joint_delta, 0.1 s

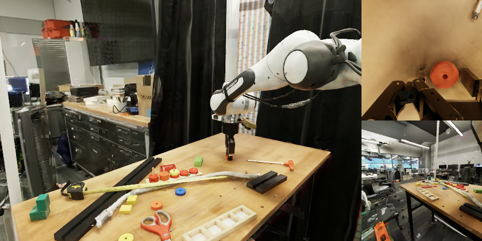R joints -26 44 -1 -77 2 121 -70, 657 -334 11, 0 0 -100, -67 74 0, 50. Camera 122 471 407, 71 -67 -22, -69 -72 -3

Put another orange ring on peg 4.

R499496502498500498499501
